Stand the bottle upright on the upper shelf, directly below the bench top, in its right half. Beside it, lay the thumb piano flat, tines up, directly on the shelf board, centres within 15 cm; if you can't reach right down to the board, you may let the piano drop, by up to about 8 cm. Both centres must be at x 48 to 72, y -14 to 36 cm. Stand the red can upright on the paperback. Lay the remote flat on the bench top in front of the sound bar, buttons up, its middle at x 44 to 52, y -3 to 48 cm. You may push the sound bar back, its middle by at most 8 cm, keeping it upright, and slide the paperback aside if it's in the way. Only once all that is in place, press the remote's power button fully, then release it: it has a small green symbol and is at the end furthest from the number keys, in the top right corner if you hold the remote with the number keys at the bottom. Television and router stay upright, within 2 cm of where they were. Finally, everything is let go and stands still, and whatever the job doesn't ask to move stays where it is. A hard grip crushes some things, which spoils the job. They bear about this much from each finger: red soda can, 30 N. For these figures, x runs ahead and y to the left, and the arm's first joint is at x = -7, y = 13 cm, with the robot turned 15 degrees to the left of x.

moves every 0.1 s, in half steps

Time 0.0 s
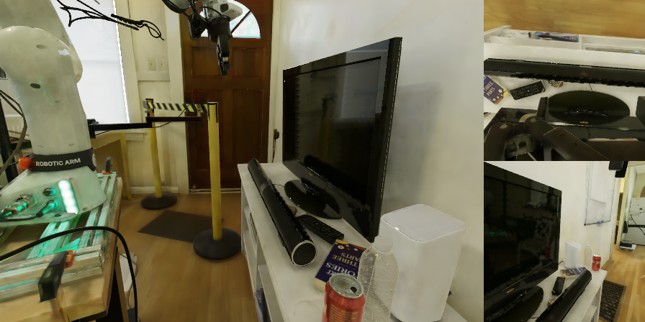C515 R487483470514598490484512598088e393401392

R516524495
R533548487502500504500
R542560485
R555572482504502505500
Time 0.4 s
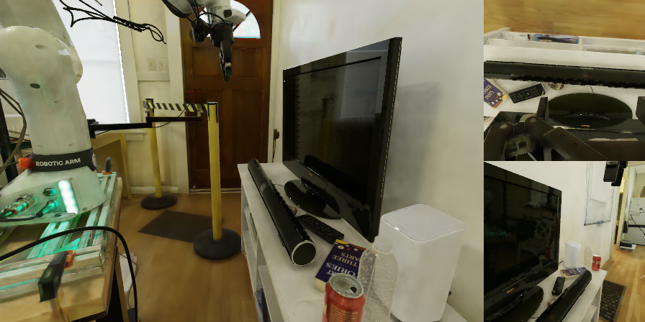C515 R490489469512599490485512598088e396401393

R559576480
R562580479502498504500
R547556486
R547556486503498502500
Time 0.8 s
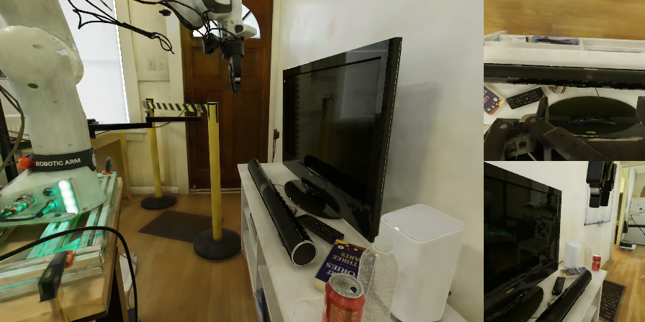C515 R497500467509599491486510598088e404402396

R549558485
R557568481503498502500
R545554484
R548558484
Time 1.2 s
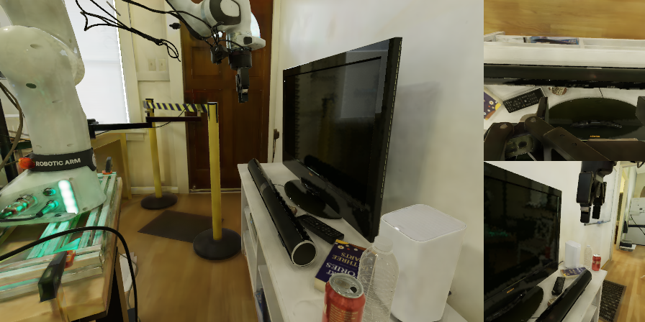C515 R503509464507599492487509599088e410403397

R551560484503498502500
R559568483
R548552487
R551556486503496502500
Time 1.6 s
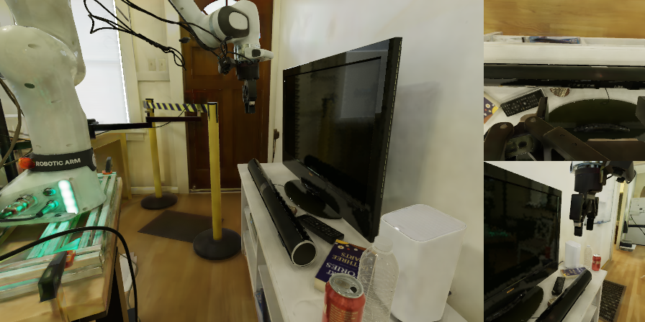C515 R508519462505600493487507599088e418405399

R554558489502496504500
R564566486502498504500
R553550490
R557556491
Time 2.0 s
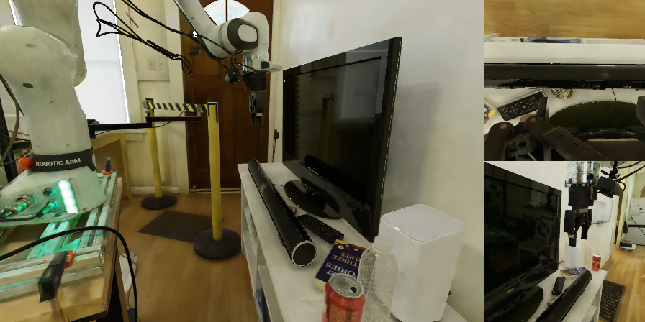C515 R514527459502600494487506599088e426408401

R560560491503498502500
R565568487
R553552490
R557556488503498502500
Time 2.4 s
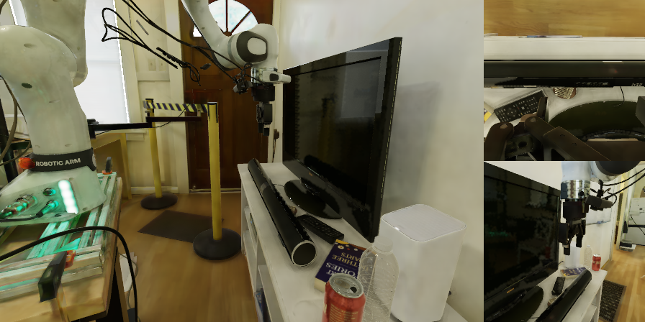C515 R520537457501600495488505599088e434412402

R559560490503498502500
R565568487503498502500
R554554489
R556560490503496502500
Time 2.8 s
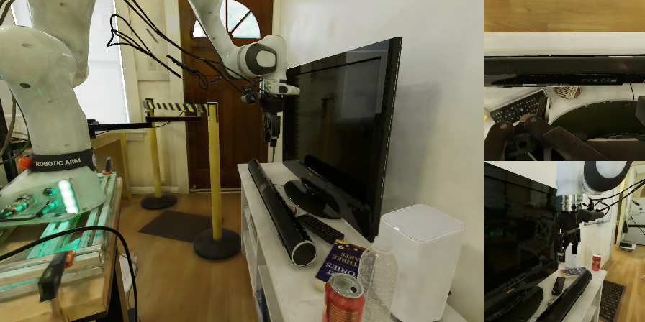C515 R526545455498600497489503599088e442417403

R559564490503496502500
R564574489503498502500
R552558492
R553564493
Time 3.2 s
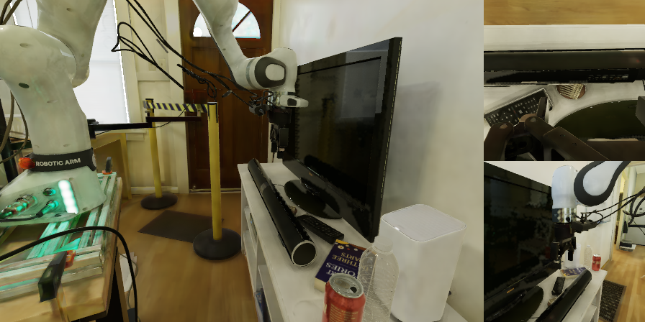C515 R532555453496600498489502599088e449424404

R552568495502496501500
R558578494
R548562494
R546568496503498500500
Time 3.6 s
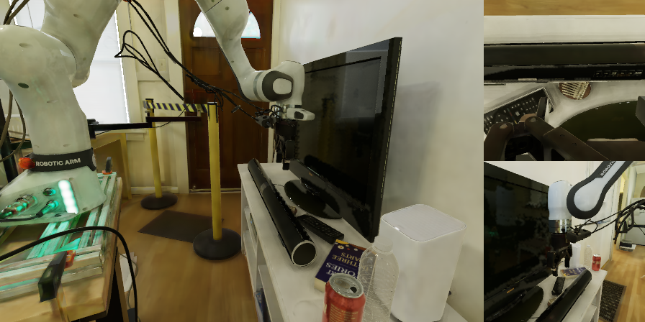C515 R537565452495600498489501599088e456431405

R547574498
R550584498
R542566497
R538566499
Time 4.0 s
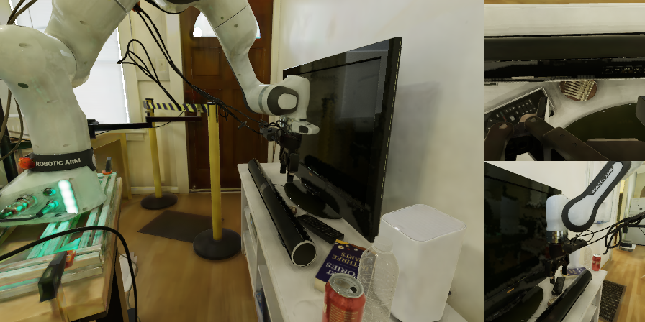C515 R541575451494600499490500599088e462439406

R536560500
R534558501
R532554502
R527540501
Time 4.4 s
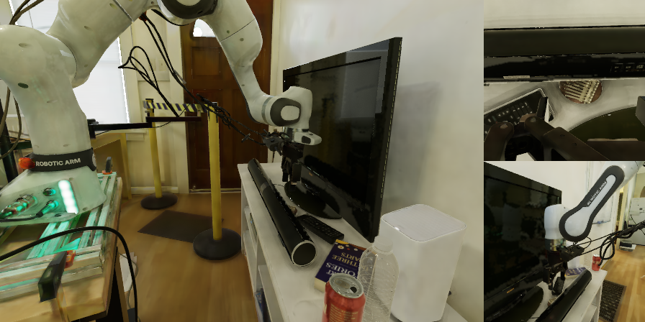C515 R543583452494600500490500599088e465445406

R524534501
R524528501
R523524500
R521524499
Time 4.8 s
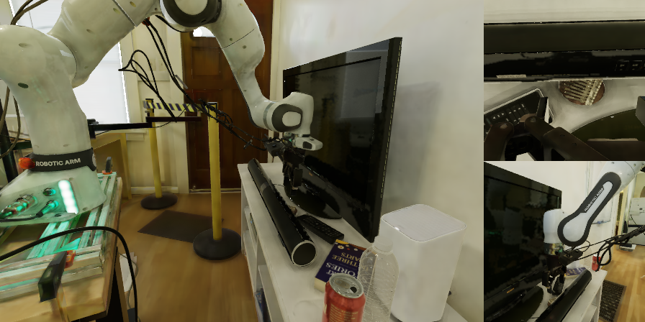C515 R544587452493600500490499599088e467448407

R521524499
R520524500
R520524500
R517518501
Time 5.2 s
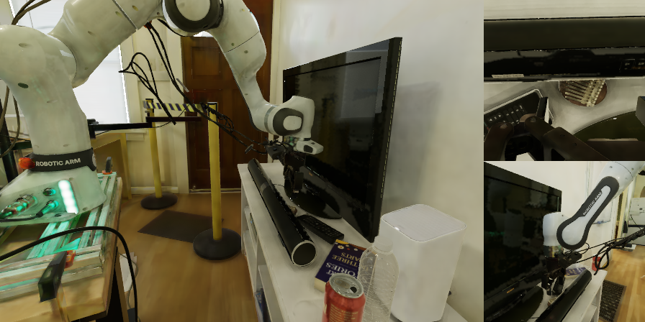C515 R545590452493600500490499599088e468451407

R516512499
R516506499
R514504498
R514502498
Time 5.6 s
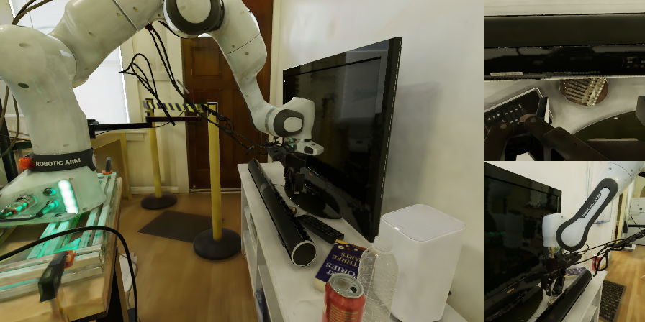C515 R546591452494600500489499599088e468452407

R511504499
R506504499
R503502500
hold
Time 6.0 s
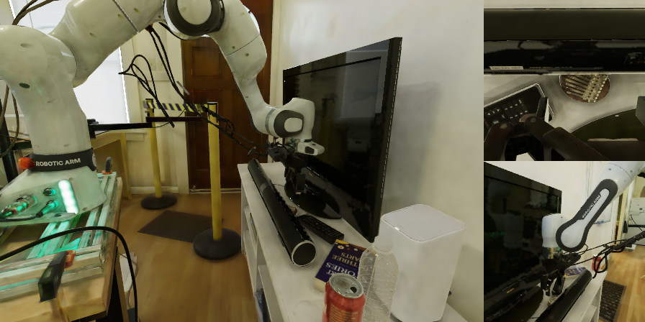C515 R547591452495600499488500599088e468453408

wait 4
R498506499
R498512499
R499516502
R499520502
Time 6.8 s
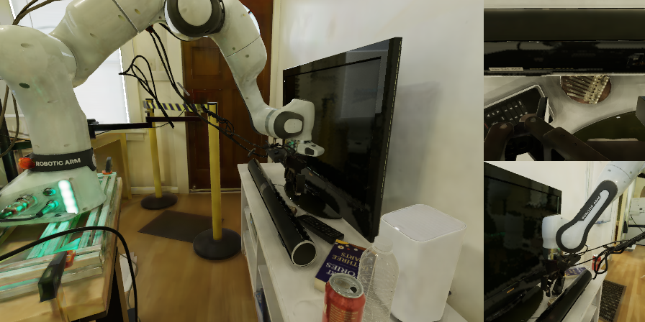C515 R547593452495600499488500599088e469453408

R502520501
R502520501
R503520502
R503520502
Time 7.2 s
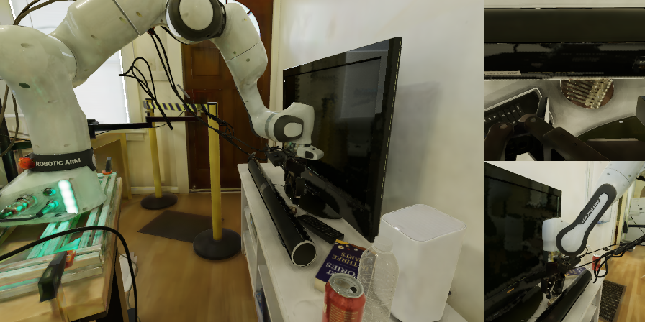C515 R547595452495600499488500599088e469455409

R502518504
R502520504
R502520504
R502520501
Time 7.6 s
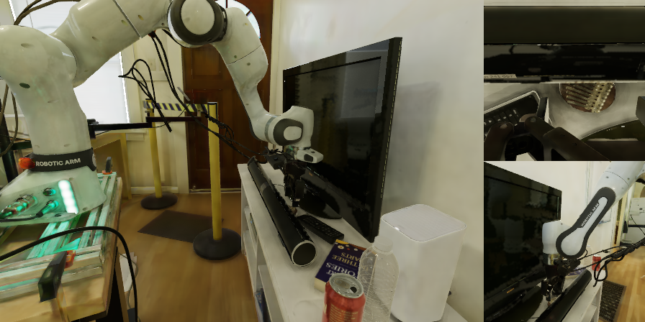C515 R547598452495600499488500599088e470457409

R502520501
R502520501
R503520502
R503520502
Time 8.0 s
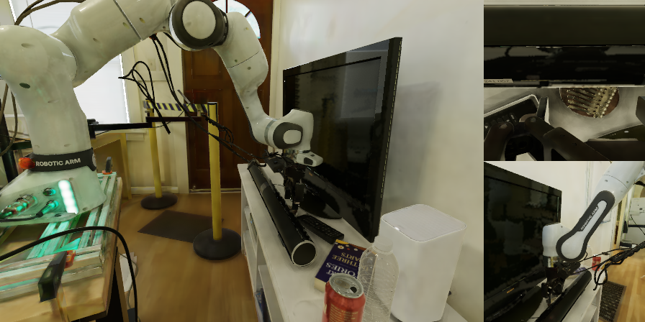C515 R546601452495600499488500599088e470459409

R503520502
R502520504
R502520504
R502520504
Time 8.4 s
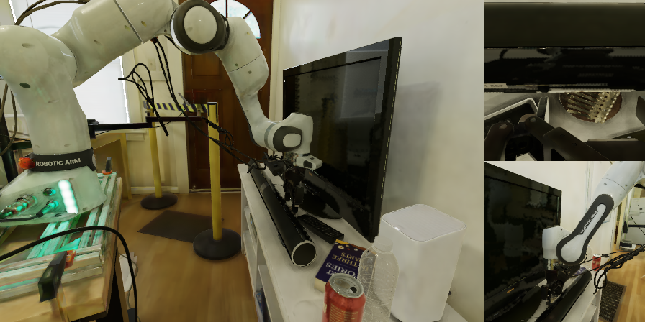C515 R546604452495600499488500599088e471461410

R503520502
R503520502499502502500
R503520502
R503520502
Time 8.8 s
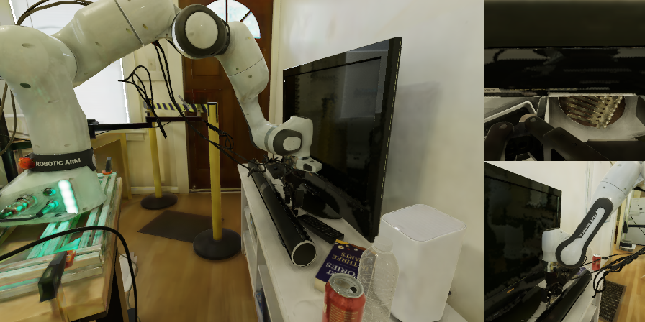C515 R547606452495600499488500599088e471464410

R502514501
R502508501
hold
hold
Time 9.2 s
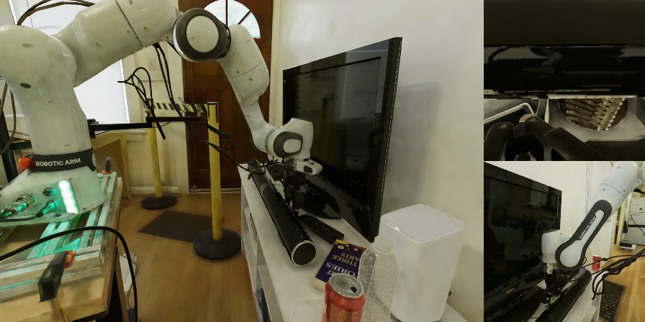C515 R547608453495600499488500599088e472465410

hold
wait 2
R496500499
R496500499499502502460
R496500499499502502460
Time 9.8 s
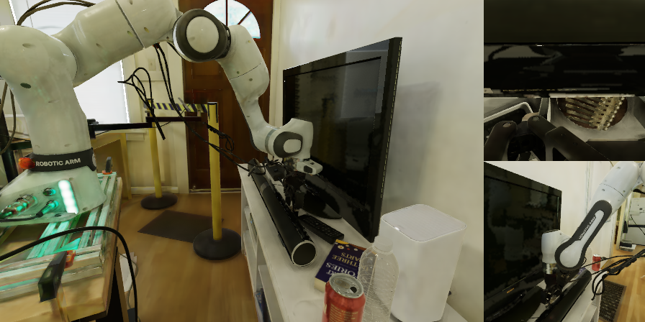C515 R547608453495600499488500599079e472466410

R497500498499502502460
R498498499500502500460
R497500500500502500460
R497500500500502500460
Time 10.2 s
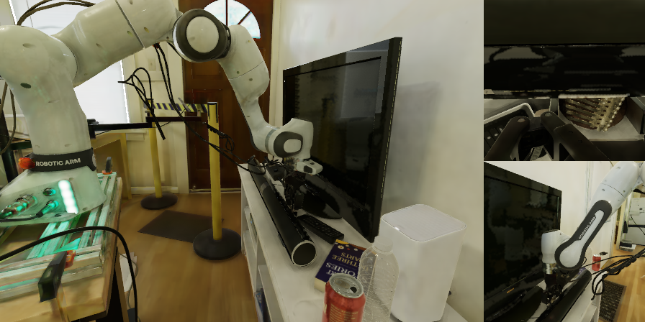C515 R547608453495600499488500599068e472466411

R497500500500500500460
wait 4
R501488496501500493490
R505478491501500486490
R506442489503500480490
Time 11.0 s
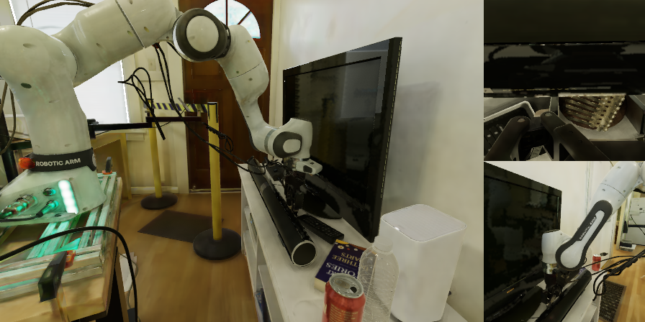C515 R548608453498600499489501599068e471464411

R503408487503500477490
R495366486502500481490
R489336489501500486490
R469332481496488489490
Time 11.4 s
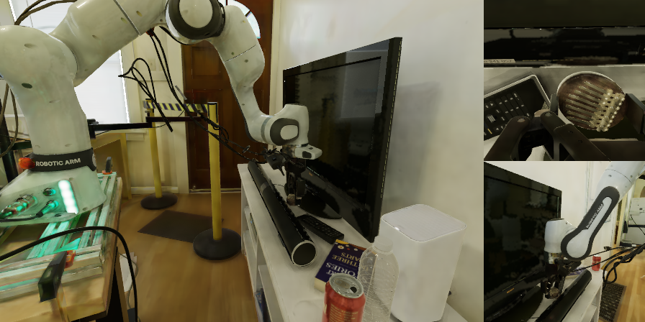C515 R551593453506600500488501599068e467452410

R452340473489478494490
R431380462481466498490
R422416454476458504490
R418448452474454505490
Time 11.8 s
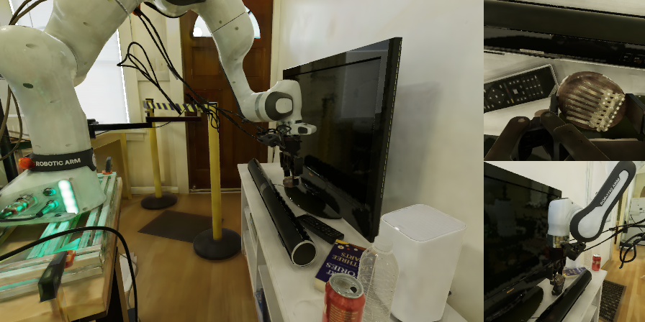C515 R544576449509599493474509596068e460438409

R423468453472450506490
R427480454474450508490
R430484456474448508490
R433488459474448508490
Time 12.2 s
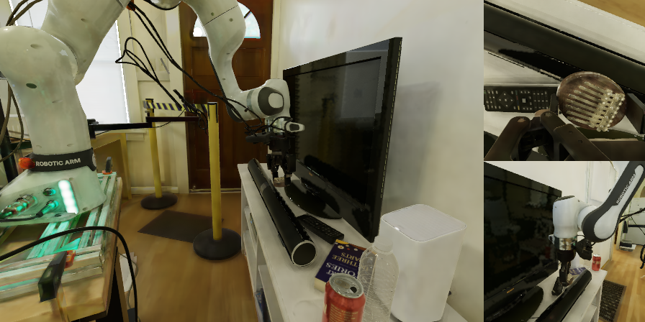C515 R535576444508598481452521585068e456433410

R433490459474448508490
R434494461475448509490
R434496461475448509490
R435502463475448509490
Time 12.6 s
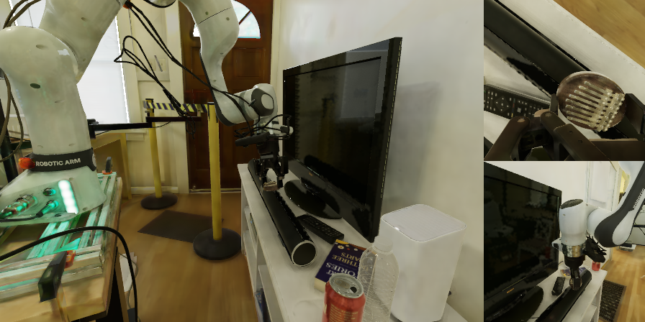C515 R526578439511595470432529568068e453431412

R435506463477448510490
R435512463477448510490
R434516464479446511490
R436520465479446511490
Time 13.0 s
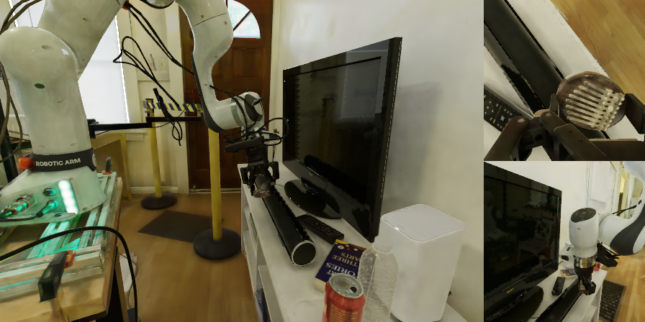C515 R517583433515591461417532545068e451430415

R436526468480446512490
R438532472482446514490
R438540475483446515490
R442550477485446513490
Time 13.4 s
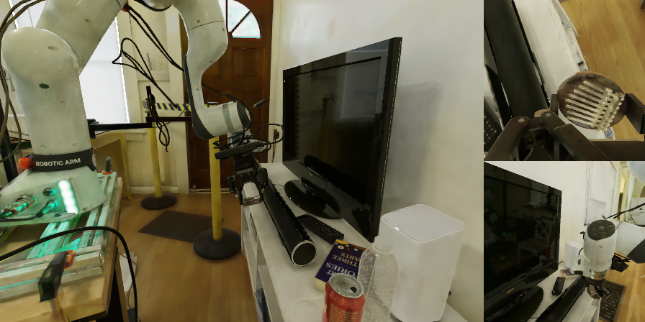C515 R509588428520587454407532518068e450431418

R445558480485446513490
R448564482486446515490
R451568485486448515490
R456574489487448513490
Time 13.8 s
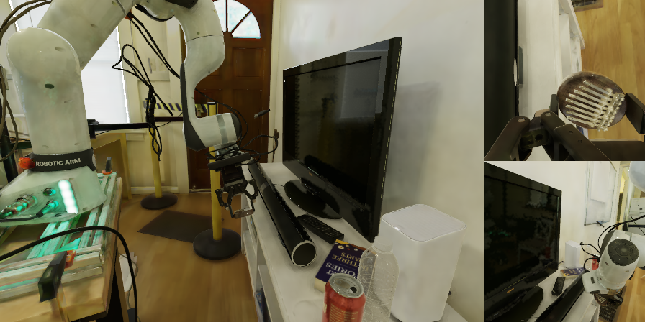C515 R502596423528583451404527490068e451436423

R460580489487448513490
R465588490489448511490
R469594491489450511490
R479600494491450511490
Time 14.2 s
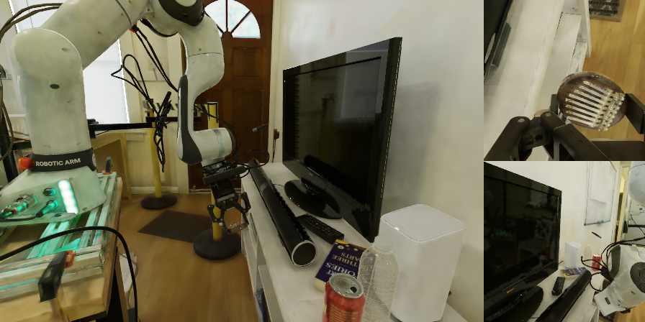C515 R497607419538579452410521462068e453444430

R487606497491450511490
R490584503495464509490
R492588504495466509490
R496592505495462509490
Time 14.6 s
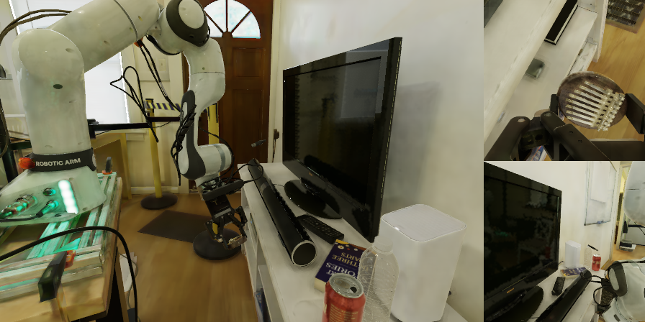C515 R497619417546577456420516443068e455455435

R495578506497468508490
R494588501497468508490
R494594498494464508490
R494580501495470506490
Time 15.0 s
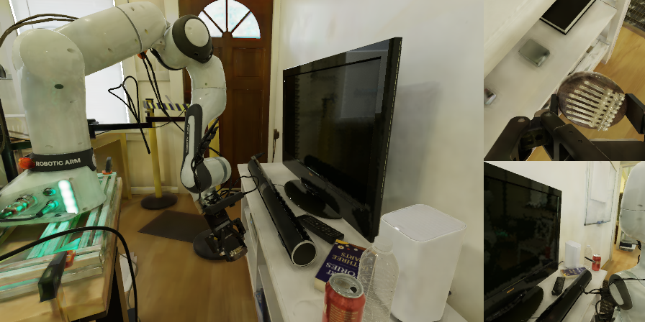C515 R498629416552577462431512429068e456466438

R496588499494466505490
R497596500492462504490
R496584502495468504490
R499592502494468505490
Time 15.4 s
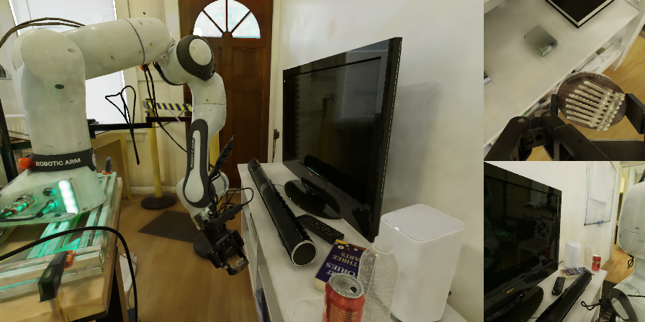C515 R499640415558575468445508417068e457477440

R504598505492466504490
R504590505495468504490
R505590506493470502490
R502584507495472504490
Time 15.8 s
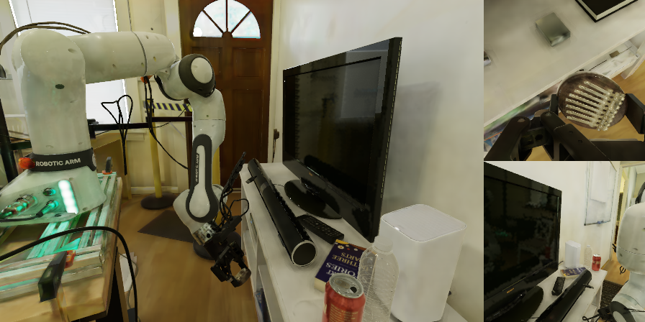C515 R502651415563574475459505409068e457488440

R504576508495476504490
R501566508495478504490
R496550505496484505490
R494544505496488505490e508536481
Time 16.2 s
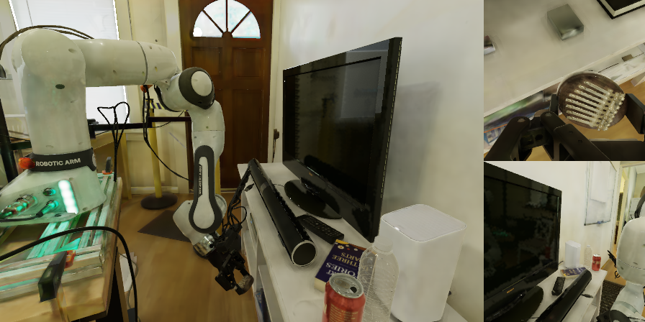C515 R505658416566573481468504405068e456497440

R492538504496490505490e510530480
R490538503496490505490
R489538501498492506490
R487538500498492506490
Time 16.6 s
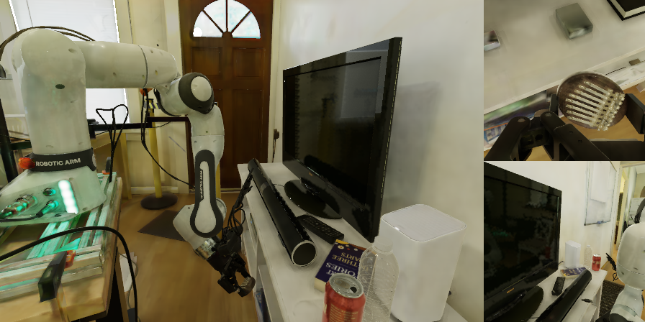C515 R506661417568572483473503404068e455500439

R487538497498494506490
R487536497497494508490e521522466
R485530496497496508490e523516467
R484524495498500506490
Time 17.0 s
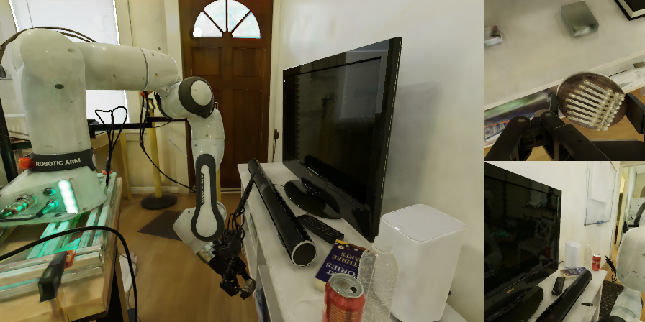C515 R507663417569571485477502403068e456503438

R481520495499502507490
R478518498499502507490
R474518500499502507490
R474518500499500507490
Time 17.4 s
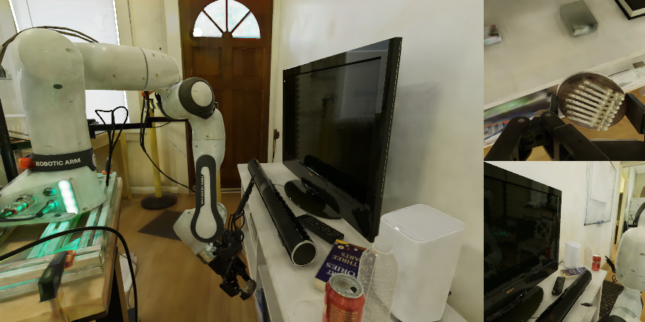C515 R507664417568571485476502403068e457503437

R478516498499502507490
R488510496
R495504496
hold
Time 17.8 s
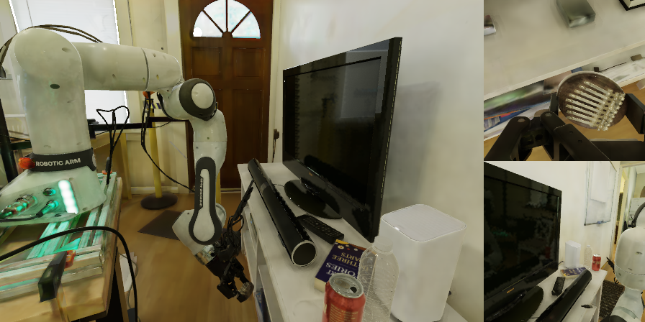C515 R505666416567573484475501403068e458503434

hold
hold
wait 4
R527506508500490497490
R555514514498482493490
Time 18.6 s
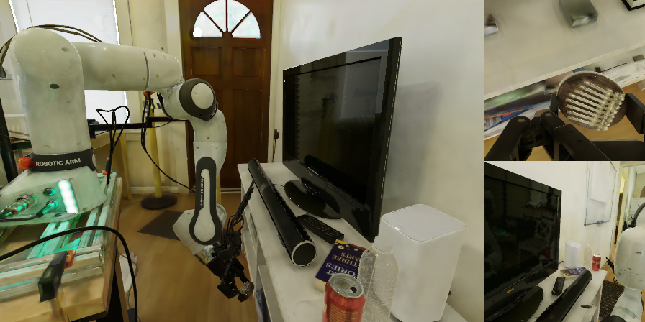C515 R506666418567573486478501403068e458504434

R581522517497478490490
R593528514497476488490
R584532509496478489490e506554459
R574532506496482492490e510552455
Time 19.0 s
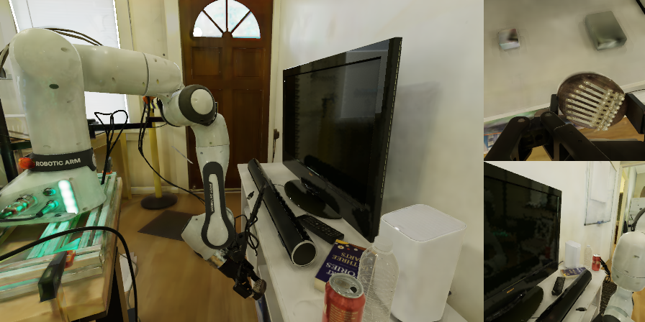C515 R518668421572569493490501401068e458509432

R566528503498486493490
R559524503499490494490
R549520505500492497490
R532518504500494497490
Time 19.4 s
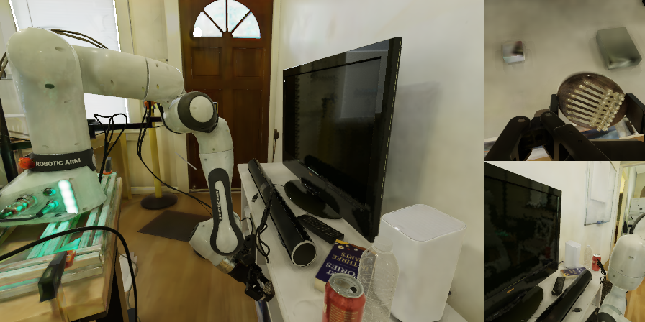C515 R527670422575566497496500400068e459513427

R525516504
R522514502500496500490
R520512500e506516476
R522512497499496502490e507514475
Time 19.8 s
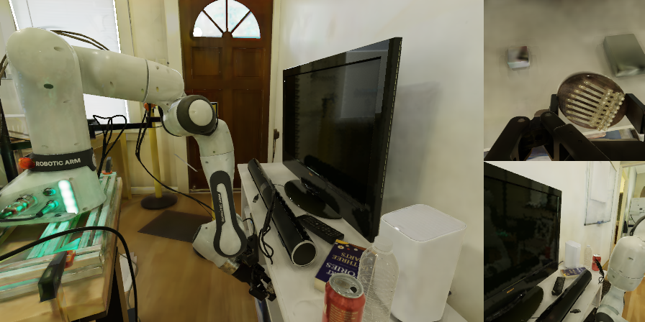C515 R530670423576565499498500400068e459515425

R521512496
R520512498500498503490
R513512500
R504512501
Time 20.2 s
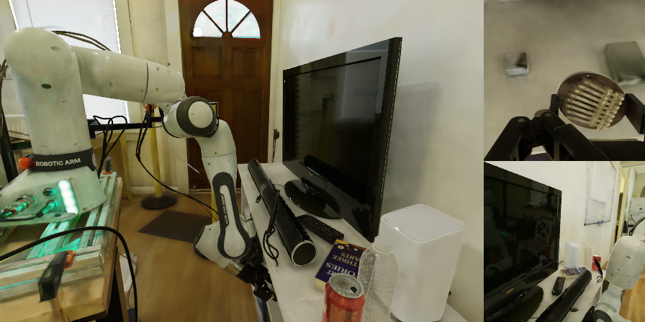C515 R533670423576565500500500400068e460516423

R500512500
R497512500
R497510500
R497510500
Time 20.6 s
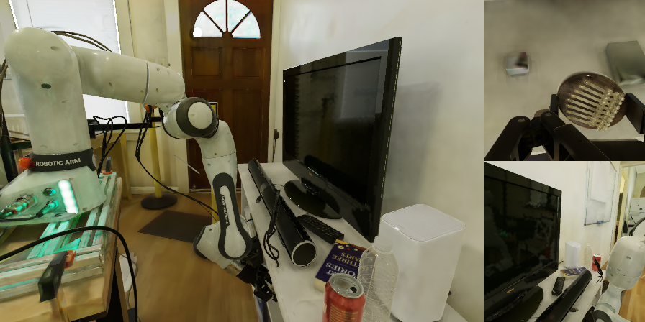C515 R533671423576565500500500400068e460517423

R498508499
R498506499
hold
hold
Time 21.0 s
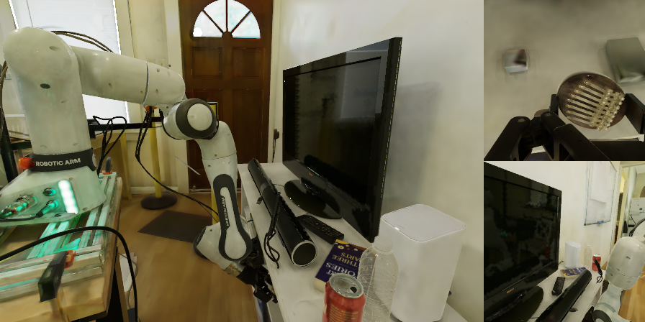C515 R533672422575566500499500400068e460517422

hold
hold
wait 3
R500498500500500500520
R500498500500500500520
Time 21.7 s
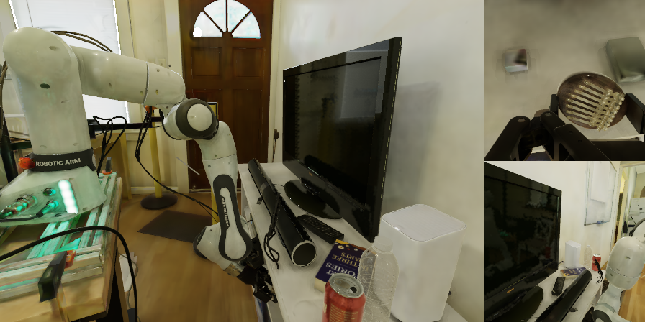C515 R533672423575566500499500400072e460517422

R500498500500500500520
R500498500500500500513
hold
hold
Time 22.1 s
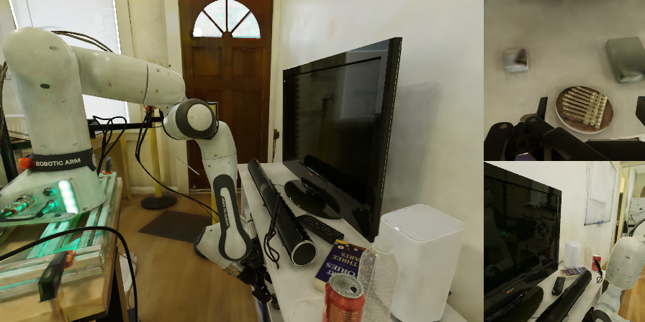C515 R533672423575566500499500400088e460517422

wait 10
R471496492500504503500
R443494486499508504500
R441494487500510503500
R430486486500512503500
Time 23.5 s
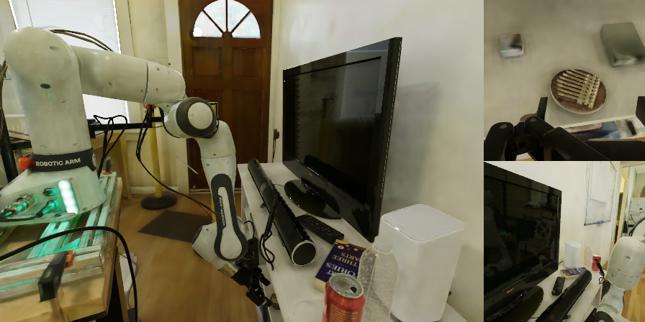C515 R526673421573569498498499400088e460516423

R422480483502516501500
R412476477502520501500
R433476479501516498500
R434464474500516497500
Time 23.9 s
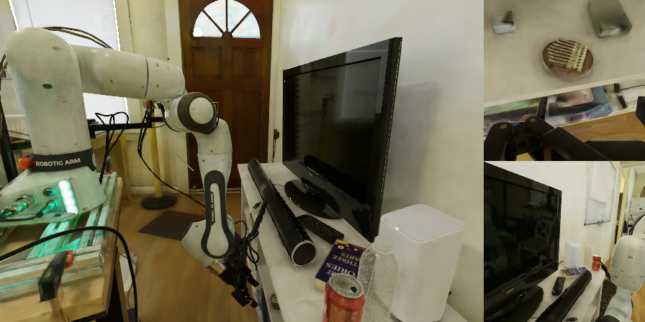C515 R515673419570571494492500400088e460512426

R433456469500518497500
R424448464500520497500e510438520
R441452472501516496500e509448515
R446422458499518494500
